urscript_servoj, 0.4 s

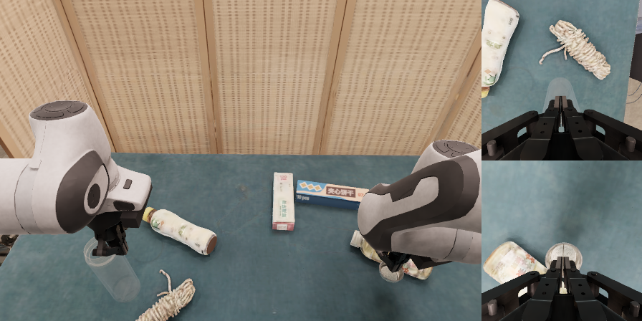R joints -20 -16 16 -168 7 152 110, 331 -290 106, 0 -2 -100, -24 97 -2, 2. L joints 2 -36 4 -167 5 131 48, 310 287 191, -1 3 -100, -100 1 1, 1. Camera -37 23 750, 73 4 -68, 3 -100 -2
servoj([-0.3516, -0.2801, 0.2807, -2.9280, 0.1295, 2.6506, 1.9121]) # right
rq_move(248) # right
servoj([0.0372, -0.6221, 0.0767, -2.9179, 0.0929, 2.2894, 0.8335]) # left
rq_move(252) # left

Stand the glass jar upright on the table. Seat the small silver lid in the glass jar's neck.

servoj([-0.3494, -0.2801, 0.2800, -2.9295, 0.1295, 2.6517, 1.9135]) # right
rq_move(254) # right
servoj([0.0139, -0.6609, 0.0704, -2.9066, 0.0520, 2.2457, 0.8071]) # left
rq_move(127) # left
